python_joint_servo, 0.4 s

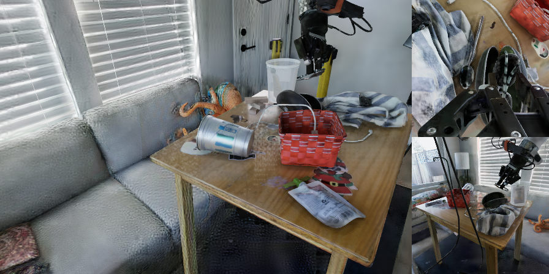R joints -14 27 -8 -76 19 72 -7, 546 -114 137, -38 42 -83, 29 90 32, 30. Camera 143 596 346, 71 -52 -48, -62 -78 -7
arm.servo_j([-0.237, 0.467, -0.145, -1.321, 0.331, 1.261, -0.130])
arm.gripper.move(0.030)

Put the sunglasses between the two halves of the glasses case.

arm.servo_j([-0.246, 0.486, -0.144, -1.296, 0.360, 1.253, -0.132])
arm.gripper.move(0.000)
